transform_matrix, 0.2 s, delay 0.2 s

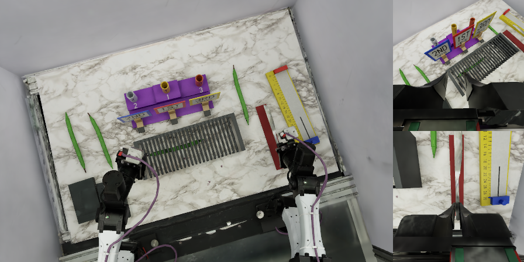R 215 -350 77, 62 1 -78, 3 -100 2, 11. L 336 152 226, 74 -49 -47, -55 -83 0, 40. Camera 236 -21 1342, 11 -3 -99, -27 -96 0
right matrix: 0.783 0.031 0.621 0.215 0.034 -0.999 0.007 -0.350 0.621 0.016 -0.784 0.077; gripper: 0.011
left matrix: 0.391 -0.551 0.737 0.336 -0.257 -0.834 -0.488 0.152 0.884 0.001 -0.467 0.226; gripper: 0.040

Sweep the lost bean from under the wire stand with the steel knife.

right matrix: 0.784 0.004 0.621 0.218 -0.022 -0.999 0.034 -0.343 0.620 -0.041 -0.783 0.088; gripper: 0.000
left gripper: 0.042
